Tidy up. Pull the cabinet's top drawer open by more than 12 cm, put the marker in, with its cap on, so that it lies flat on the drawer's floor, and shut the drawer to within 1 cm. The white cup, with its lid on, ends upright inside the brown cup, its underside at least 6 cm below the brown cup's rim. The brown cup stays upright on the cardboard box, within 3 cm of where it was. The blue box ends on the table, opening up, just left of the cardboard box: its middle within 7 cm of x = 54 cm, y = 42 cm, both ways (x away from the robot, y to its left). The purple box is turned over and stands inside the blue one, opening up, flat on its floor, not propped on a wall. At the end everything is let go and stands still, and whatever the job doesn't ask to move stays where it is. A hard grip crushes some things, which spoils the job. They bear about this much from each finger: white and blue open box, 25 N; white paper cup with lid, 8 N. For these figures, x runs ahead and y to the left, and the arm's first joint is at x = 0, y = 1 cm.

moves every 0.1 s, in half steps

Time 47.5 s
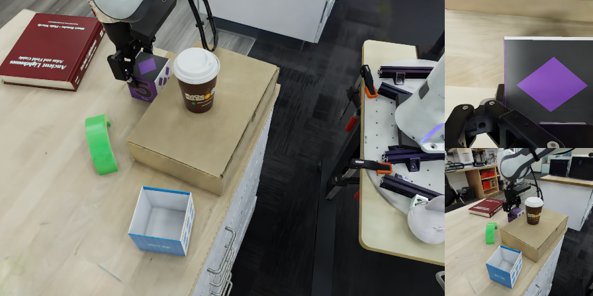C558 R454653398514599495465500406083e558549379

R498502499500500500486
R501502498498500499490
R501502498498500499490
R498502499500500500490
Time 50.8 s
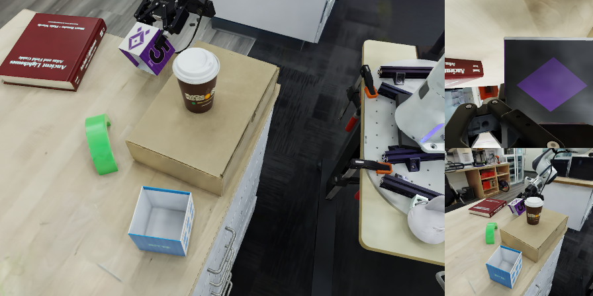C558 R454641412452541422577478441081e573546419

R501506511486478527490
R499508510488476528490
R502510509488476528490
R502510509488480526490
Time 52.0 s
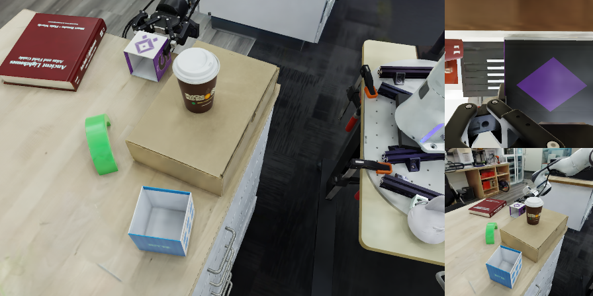C558 R454649415465514407594499465081e567576432

R502500499500500500508
R502498499500500500508
hold
hold
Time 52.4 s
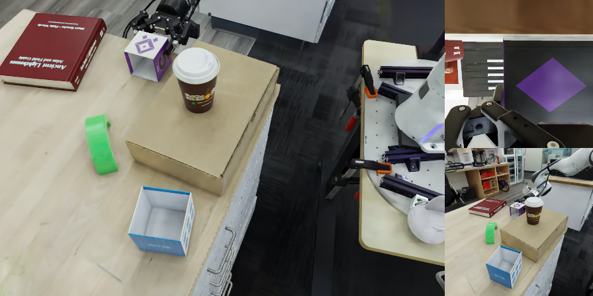C558 R454649415465513407593499464089e568576432

hold
hold
hold
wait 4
R499494502511500497500
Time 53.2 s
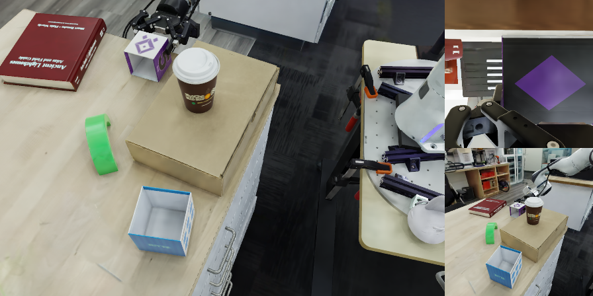C558 R455649415465515407594499465089e568574431

R499488502521500492500
R500480500531500488500
R501480498535500487500
R504486501536500485500
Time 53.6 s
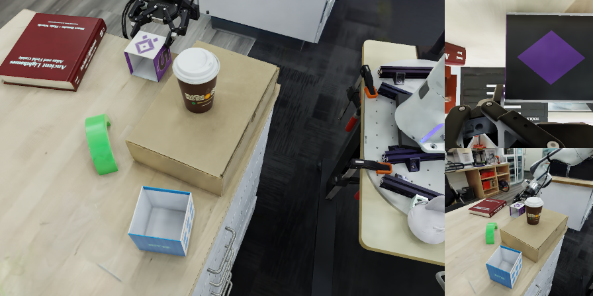C558 R454645416467534412594500465089e568563427

R503482503536500485500
R500484500536500485500
R501488498536500485500
R500492494536500485500
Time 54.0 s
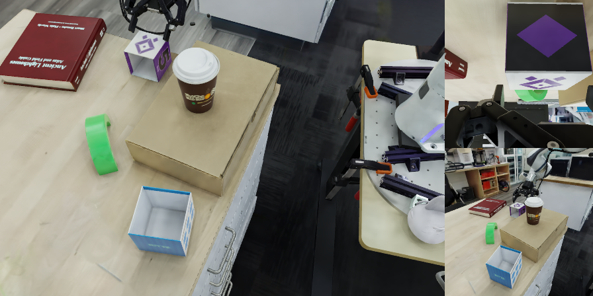C558 R455641416473562426594500465089e569549416

R499492496536500485500
R498492493535500487500
R496494491535500487500
R496496491536502485500
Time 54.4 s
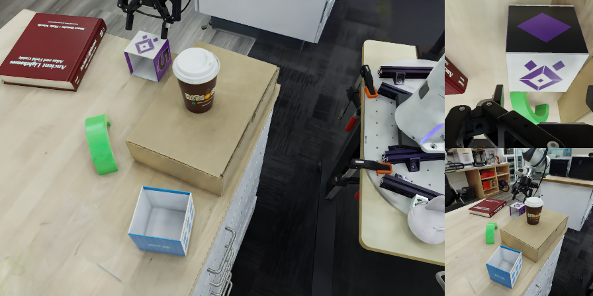C558 R454639415480581445594500465089e569542407

R495496488536502485500
R495496488536500485500
R497498489536500485500
R493500488537500488500
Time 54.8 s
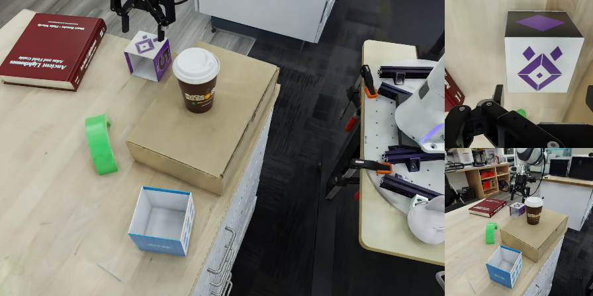C558 R454638412488593465594499465089e569538398

R491498487537500488500
R494500486537502486500
R491500487536502485500
R490502485535500487500
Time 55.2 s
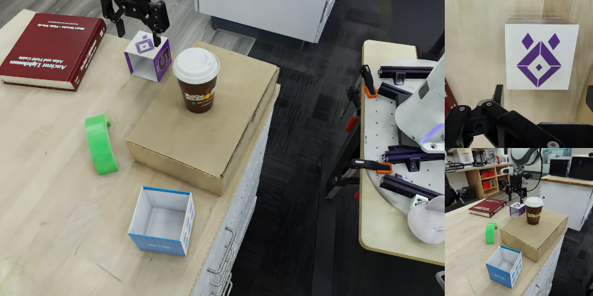C558 R453638409497600491594499465089e567538389

R489502486535500487500
R490500485537502486500
R491500483537502486500
R487502481537500486500
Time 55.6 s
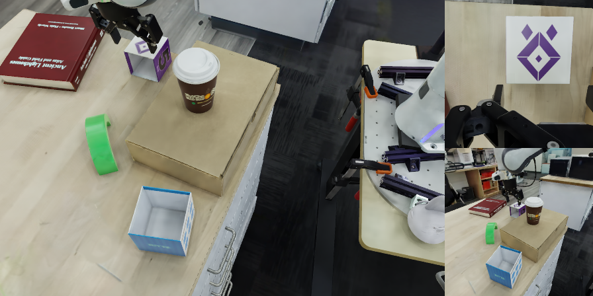C558 R452638405507598517594499465089e562543380

R489502482535500487500
R488498484533500489500
R488498484533500489500
R489500486528502491500
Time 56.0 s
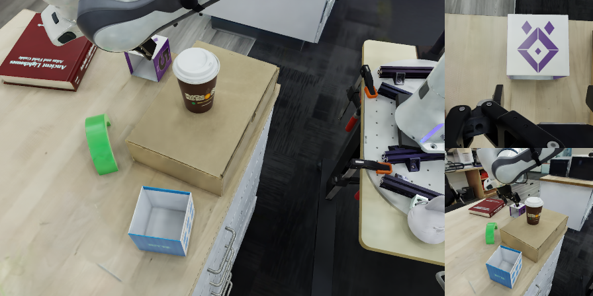C558 R450639401516589542594499465089e556553371

R489500486523502492500
R493498494516500494500
R493496494514500496500
R495500496507500498500
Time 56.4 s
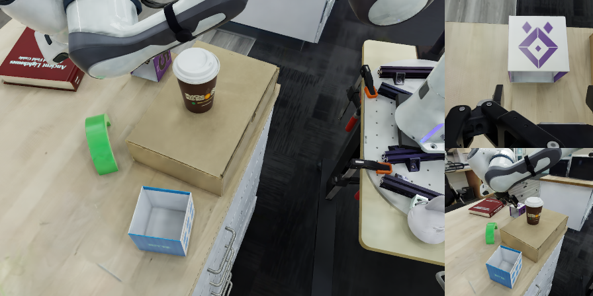C558 R449639400520583552594499465089e553561368

R497500497
hold
hold
hold
hold
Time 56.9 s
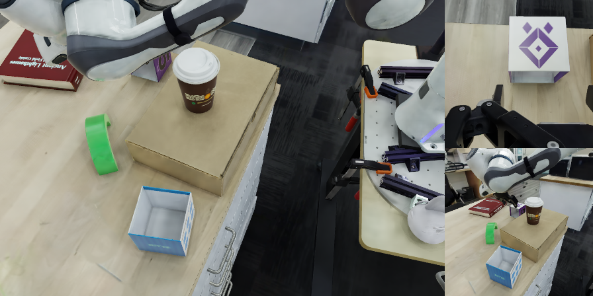C558 R449638400520583552594499465089e553562367

hold
hold
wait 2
R504520514
R508536523
